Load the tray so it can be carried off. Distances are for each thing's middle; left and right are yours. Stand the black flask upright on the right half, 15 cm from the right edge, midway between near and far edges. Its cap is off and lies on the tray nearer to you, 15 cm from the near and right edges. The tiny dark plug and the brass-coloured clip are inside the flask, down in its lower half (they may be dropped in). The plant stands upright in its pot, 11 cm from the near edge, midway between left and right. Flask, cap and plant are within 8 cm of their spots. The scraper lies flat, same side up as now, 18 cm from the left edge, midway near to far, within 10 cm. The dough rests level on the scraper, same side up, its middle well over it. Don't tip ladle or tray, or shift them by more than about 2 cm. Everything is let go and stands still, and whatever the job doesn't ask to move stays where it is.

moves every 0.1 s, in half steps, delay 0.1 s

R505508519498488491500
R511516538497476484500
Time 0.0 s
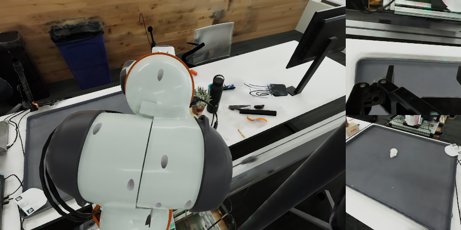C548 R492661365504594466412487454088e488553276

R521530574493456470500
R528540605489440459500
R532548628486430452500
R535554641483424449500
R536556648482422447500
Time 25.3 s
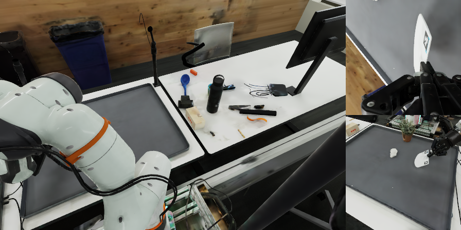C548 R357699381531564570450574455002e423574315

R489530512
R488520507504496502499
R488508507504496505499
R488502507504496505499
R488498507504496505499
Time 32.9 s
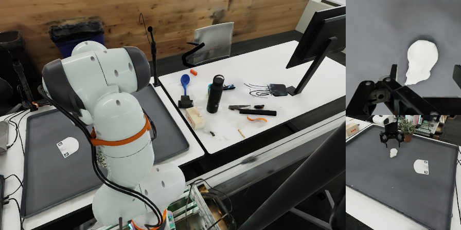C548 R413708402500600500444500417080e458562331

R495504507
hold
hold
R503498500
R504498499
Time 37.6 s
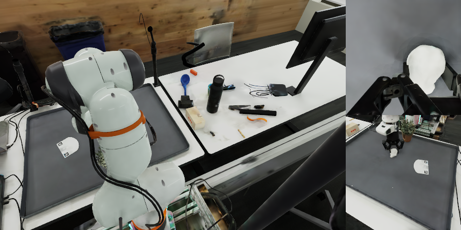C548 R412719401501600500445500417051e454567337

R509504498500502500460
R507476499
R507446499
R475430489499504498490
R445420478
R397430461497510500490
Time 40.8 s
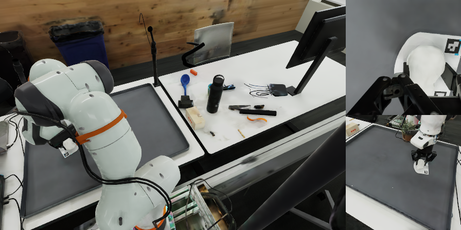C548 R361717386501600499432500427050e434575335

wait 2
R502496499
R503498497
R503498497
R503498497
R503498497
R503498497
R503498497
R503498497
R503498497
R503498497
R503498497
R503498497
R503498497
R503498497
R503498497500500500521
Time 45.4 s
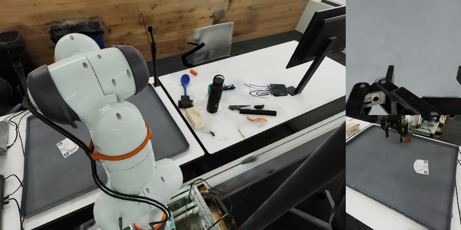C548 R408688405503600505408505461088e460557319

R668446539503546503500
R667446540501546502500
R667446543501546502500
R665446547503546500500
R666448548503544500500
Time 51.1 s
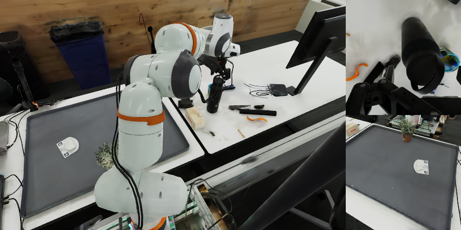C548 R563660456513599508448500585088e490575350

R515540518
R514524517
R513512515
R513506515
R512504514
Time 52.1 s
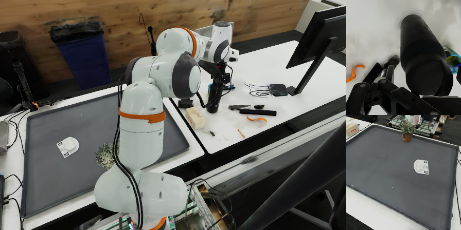C548 R565667457515599509448500586088e491577352

R501496504
hold
hold
hold
R499502498498500501460
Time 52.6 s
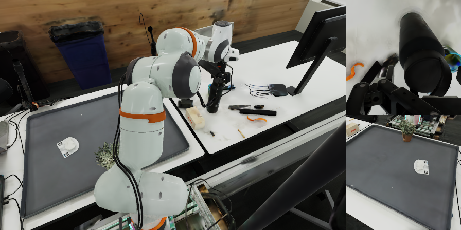C548 R565666458515598509448500585088e491578352

R497500497498500501460
R497500497498500501460
R497500497498500501460
R497500497498500501460
R497500497498500501460
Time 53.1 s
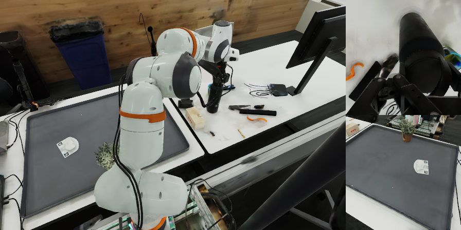C548 R565666458515598509448500585060e491578352

R497500497498500501460
R497500497498500501460
hold
hold
hold
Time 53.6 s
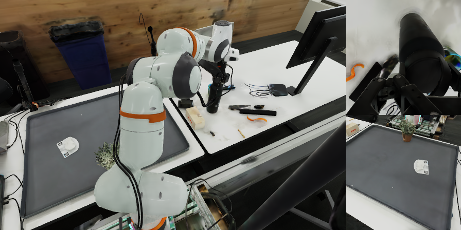C548 R565666458514599509448500585060e491578352

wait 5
R498472494
R493442488
R472412482
R454386476
R416368469503504497490
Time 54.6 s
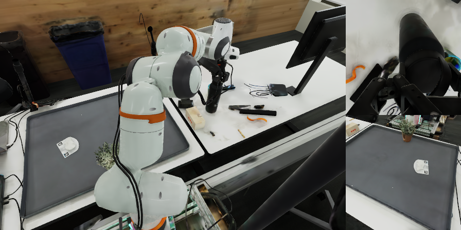C548 R564664457513599507448500585060e491577352

R386364460503510495490
R355382449503514495490
R337404444502514496490
R328438436503516497490
R328462433503516497490
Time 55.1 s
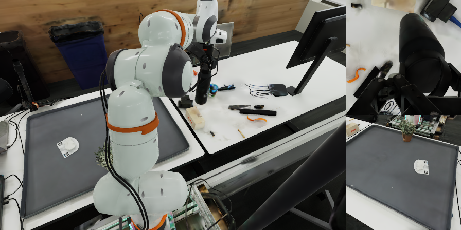C548 R544643455513599508449500586060e483566341

R327488431503516497490
R327504431503516497490
R327516434504516499490
R329522440506516498490
R332528443507516496490
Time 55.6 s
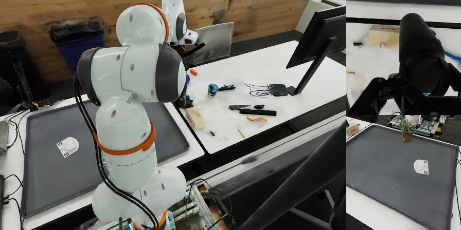C548 R510641447514599504456502590060e477557326

R336532448510516497490
R346536454510514497490
R357536458512514498490
R387530465512514498490
R410524471512512498490
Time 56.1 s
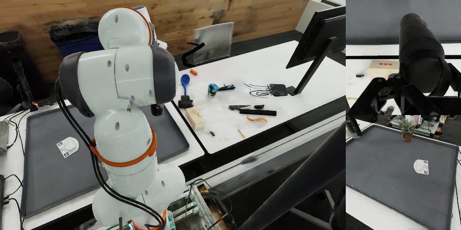C548 R476650438515599502463504593060e473555319

R431518477510510497490
R443516482510508497490
R450520484512506498490
R454526489512504498490
R469530492510504499490
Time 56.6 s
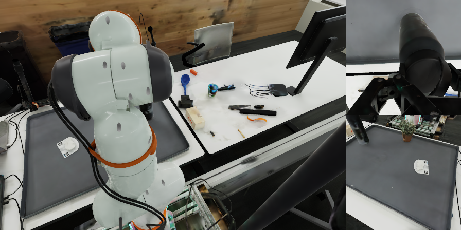C548 R463655435515599501466504594060e471555319

R483534496509502498490
R493530501509504498490
R498526504509504498490
R497520505512504498490
R497514505512504498490
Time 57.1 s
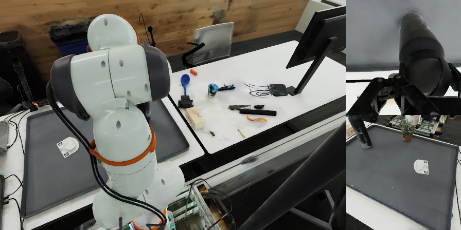C548 R459662433515599501466504594060e470555320

R498508504510504499490
R500504503509502498490
R500500506509502498490
R500498506509502498490
R500498506509502498490
R500498506509502498490
R500498506509502498490
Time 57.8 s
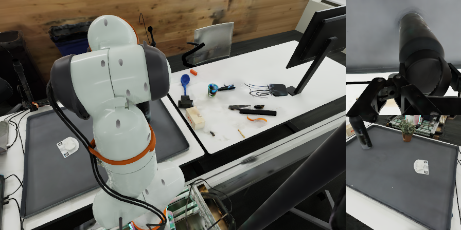C548 R459664433515599502466503594060e469555320

R500500503509502498490
R499498498507502499490
R499498496
R499498496
hold
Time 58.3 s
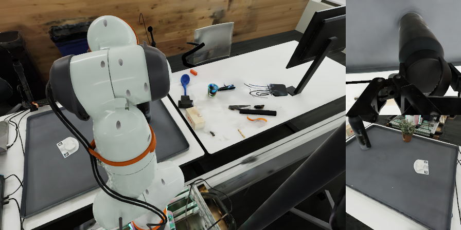C548 R459664434516599506467500594060e469555320

hold
hold
hold
hold
hold
R500498500497500500516
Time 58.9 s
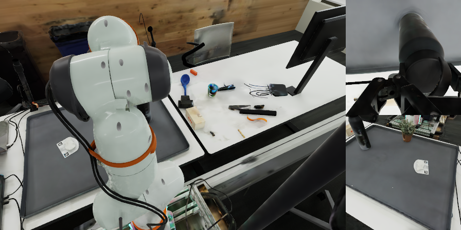C548 R459664434516599507467499594060e470555319

R502498499497500500516
R502498499497500500516
R502500499497500500509
R502504499
R503508497
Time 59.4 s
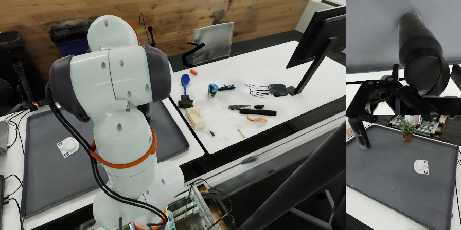C548 R459662434515599507467498594076e470555318

R502508499
R501506502
R500506503
R500504506
R500504506
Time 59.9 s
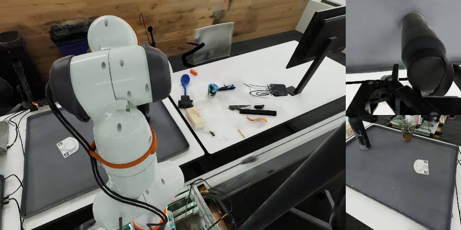C548 R459663433516599506467500595076e470555318

R498504504496500508500
R496504501494500518500
R497502500492500525500
R500500500490498529500
R503498500492498522500
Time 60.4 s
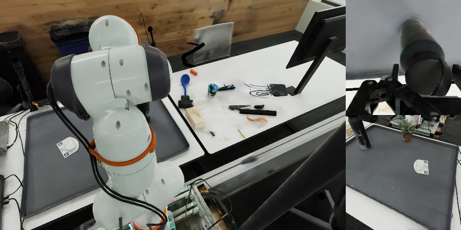C548 R458664433510599503468500595076e470555320

R503498500496498517500
R500500500498498510500
hold
R499500498500500503460
R500500500500500503460
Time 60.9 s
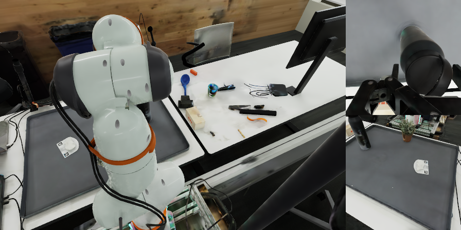C548 R458664433501600500467500595074e470555320

R502500499500500503460
R502500499500500503460
R502500499500500500460
R499500498500500500460
R499500498500500500460
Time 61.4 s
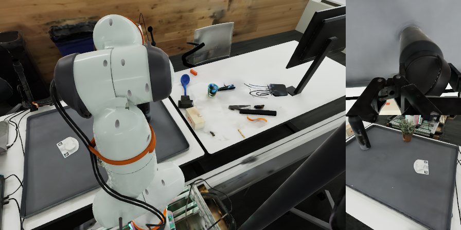C548 R458664433499600500467500595060e471555320

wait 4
R500506497
R500512497
R499518496
R500526494
R500532494
R502536493
R502536493500484500490
R502536493500468500490
R502536493500440500490
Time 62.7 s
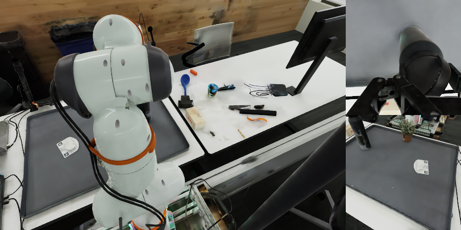C548 R458664433499600500464500593060e471555321

R502536493500418500490
R502536493500402500490
R502536493500394500490
R502536493500388500490
R502536493500386500490
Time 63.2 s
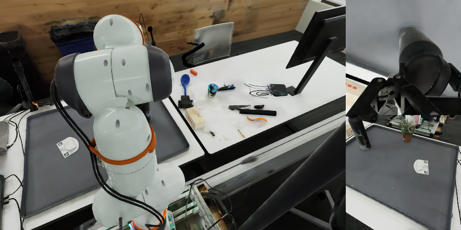C548 R458664433499600500420500560060e471555321

R502536493500386500490
R500536494500386500490
R500536494500386500490
R500536494500384500490
R500536494500384500490
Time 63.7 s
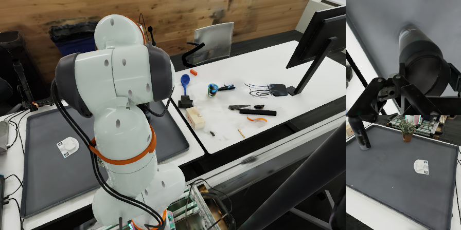C548 R458664433500600500400500491060e471555321

R499536496499384498490
R498536494499388498490
R499536496499390498490
R499536496499410498490
R502536496499428498490
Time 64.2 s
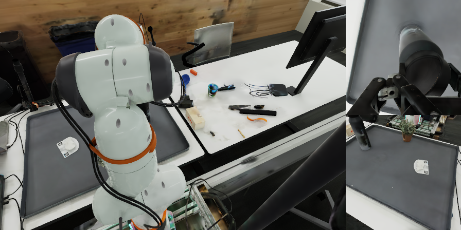C548 R458664433500600500431500427060e471556321

R504524499499456498490
R506516500499474498490
R506506500499488498490
R504498502499494498490
R504490502
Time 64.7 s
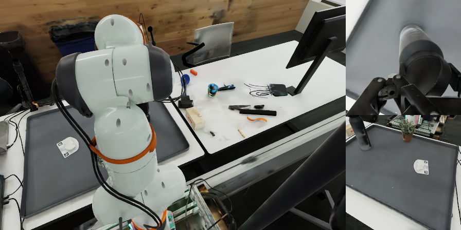C548 R457664433500600500450500413060e471556321

R505484503
R504472505
R504464505
R504456505
R504450502
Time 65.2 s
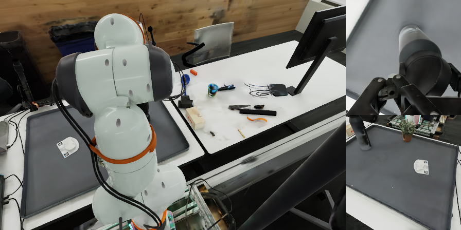C548 R457661433500600499451499413060e471556321

R504454502
R504458502
R506470500
R506480500
R506488500
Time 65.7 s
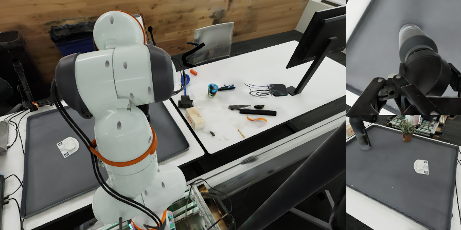C548 R457656433499600499451499413060e472555320

R506490500
R506490500
R506490500
R506492500
R504494499
hold
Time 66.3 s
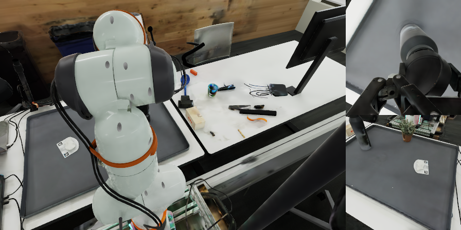C548 R458654433500600500451500413060e472555319

hold
hold
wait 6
R514502473
R526500444
R540508417500512500490
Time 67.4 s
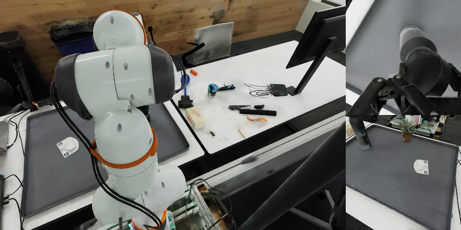C548 R459655432501600499452500412060e473554317

R548514399501524502490
R552532388504552502490
R553548382506574500490
R550578385506590500490
R543602390508598501490
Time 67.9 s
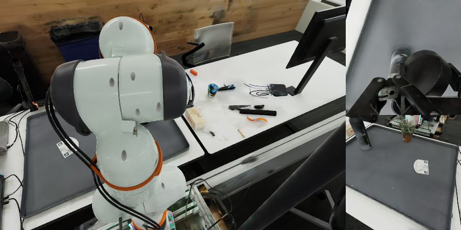C548 R468660414501600496430498428060e477552306

R534630414508572501490
R526648434508544501490
R513660460506522500490
R509668482506512500490
R504662502503508500490
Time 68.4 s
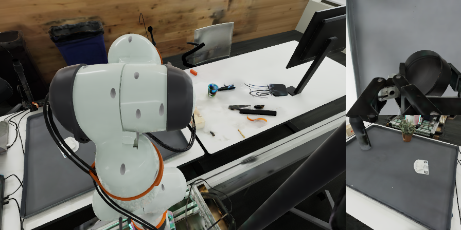C548 R474685399500600498410500456060e478551303

R505654512501506502490
R503628519
R500606521
R498578523
R496558527
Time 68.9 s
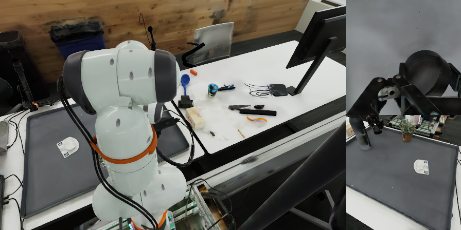C548 R475709396500600498408499460060e473556322

R498540525
R498530525
R501522523
R501518523
R502514521
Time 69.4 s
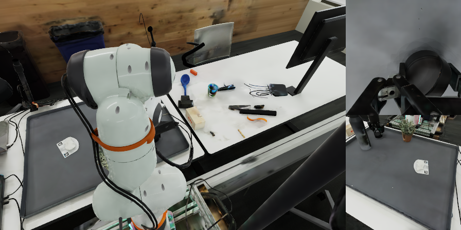C548 R474716397500600497408499460060e471559329

R502512521
R504510520
R504508520
R504508520
R504506520
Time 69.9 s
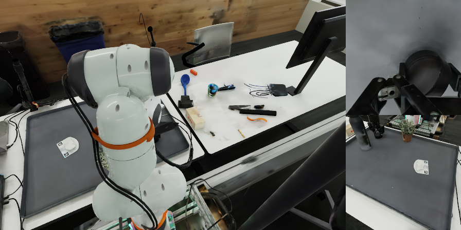C548 R474717397500600497408499460060e471560330

R504506517
R503506510
R502504506
hold
hold
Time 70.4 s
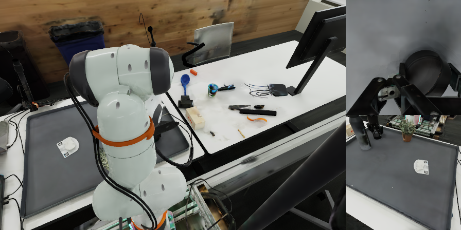C548 R474718399500600499409499459060e471561332

hold
hold
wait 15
R500498497500500500522
R499500496500500500522
R499500496500500500522
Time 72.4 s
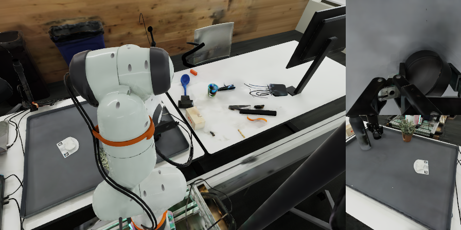C548 R474718400500600499409499459060e471561332

R500500497500500500513
hold
hold
hold
hold
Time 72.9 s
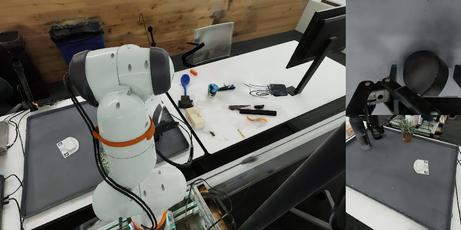C548 R474718399500600499409499459081e471561332

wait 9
R500472500
R500442500
R502404499
R502376493
R525372489
R551380486
R588410486500504500460
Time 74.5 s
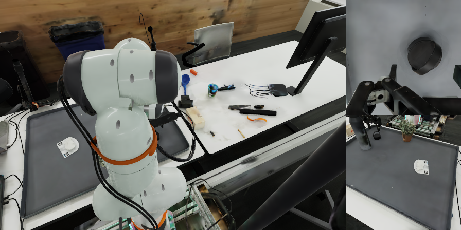C548 R476702402499600501409500458081e475555319

R614436490502504499460
R645460493507504502460
R666476496508502504467
R677488500510502505477
R680496508512502505487
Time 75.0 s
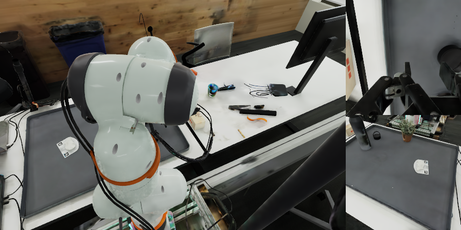C548 R500691401497600506408500461042e481552309

R680502518514500504500
R684510526513500502500
R689518529511500501500
R693522531508500501500
R693526531507498502500
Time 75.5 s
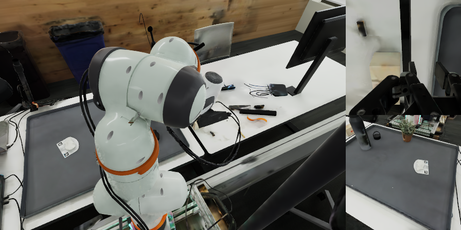C548 R529689401493598517407499464034e485553312

R692528532505498503500
R693528534508498504500
R691530535510498505500
R687536536511498507500
R684540538512496508500
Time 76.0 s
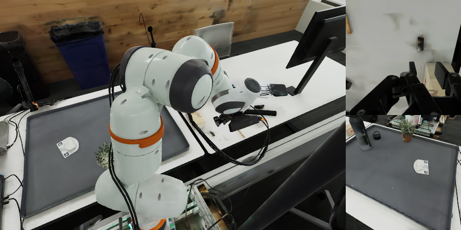C548 R567691403492596526406501467034e494562330

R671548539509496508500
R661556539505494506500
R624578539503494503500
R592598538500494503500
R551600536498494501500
